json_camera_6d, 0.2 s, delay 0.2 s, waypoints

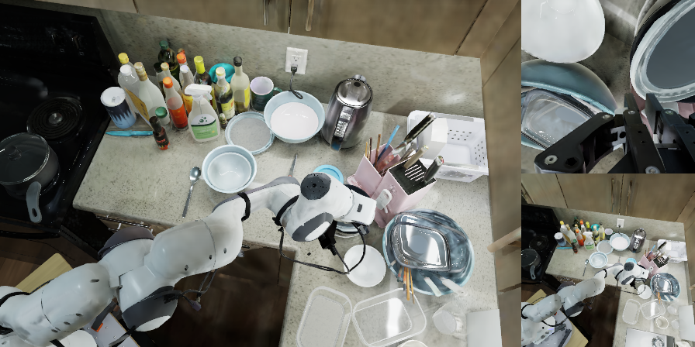R 305 141 1140, 52 34 78, -31 -78 54, 16. Camera 1223, -1 -46 -89
{"arm": {"position": [0.305, 0.141, 1.140], "rotation": [-0.795, 0.524, 0.306, -0.307, -0.782, 0.542], "gripper": 0.016}}

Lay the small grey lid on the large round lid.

{"arm": {"position": [0.309, 0.150, 1.154], "rotation": [-0.762, 0.578, 0.291, -0.387, -0.767, 0.512], "gripper": 0.036}}
